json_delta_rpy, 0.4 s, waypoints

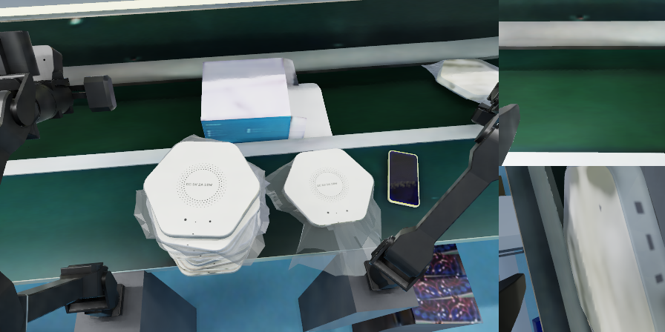R 462 -755 87, 73 -47 -50, -42 27 -87, 86. L 355 308 288, 77 1 -64, 1 -100 -1, 86. Camera -124 2 764, 50 -4 -86, -9 -100 0

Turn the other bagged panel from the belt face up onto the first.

{"right": {"position": {"x": 5.0, "y": 6.7, "z": 24.8}, "rotation": {"roll": -4.1, "pitch": -6.5, "yaw": 0.9}}}
